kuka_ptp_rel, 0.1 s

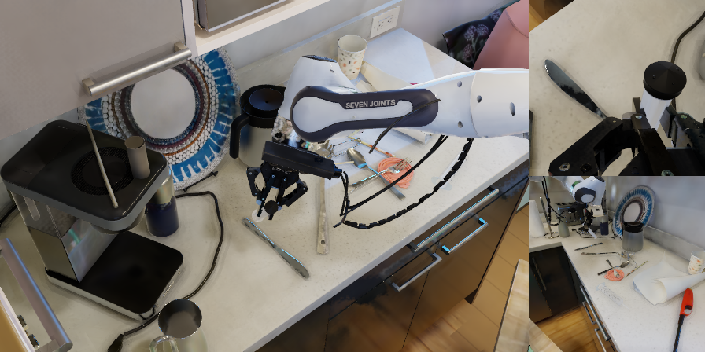R joints 0 22 -1 -93 34 117 48, 690 94 131, 9 48 -87, 90 34 28, 21. Camera 319 825 1100, 31 -61 -72, -89 -46 0

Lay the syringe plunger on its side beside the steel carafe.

PTP_REL {A1 0.37, A2 -0.19, A3 -0.31, A4 -0.56, A5 -2.04, A6 1.77, A7 -2.17}
GRIP(0.0)
